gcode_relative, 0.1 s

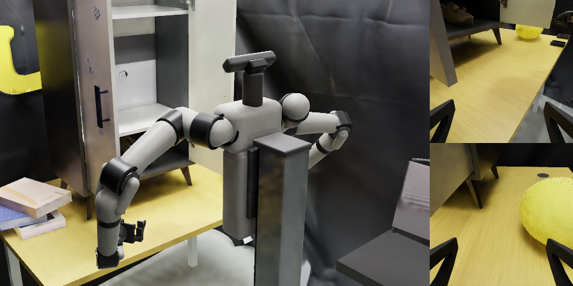R 442 -385 141, 96 20 -21, 19 -98 -5, 90. L 332 253 147, 56 -82 -8, -83 -56 -2, 89. Base. Camera -1001 981 968, 73 -59 -34, -63 -78 0

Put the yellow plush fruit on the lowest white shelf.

T1 G91 G1 X6.3 Y-9.8 Z2.9 A-0.1 B1.7 C-1.8 S90.0
T2 G91 G1 X0.0 Y0.0 Z0.0 A0.0 B0.0 C0.0 S89.6
